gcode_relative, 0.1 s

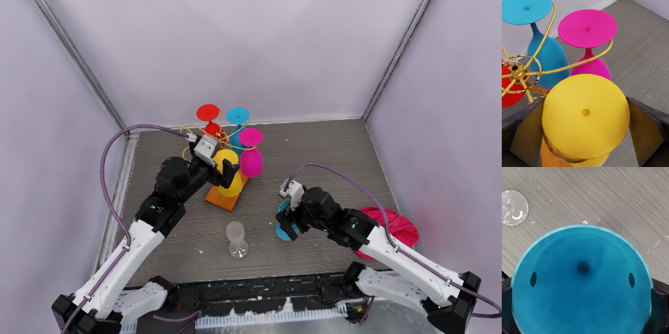R 195 -109 196, 52 51 -69, 70 -71 0, 80. L 324 77 355, 75 -64 -15, -65 -76 0, 75. Camera -96 26 979, 53 -3 -85, -7 -100 -1

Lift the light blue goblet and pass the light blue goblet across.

T1 G91 G1 X0.0 Y0.0 Z0.0 A0.0 B0.0 C0.0 S60.2
T2 G91 G1 X-0.1 Y-0.2 Z-4.8 A0.6 B0.6 C-0.3 S54.9
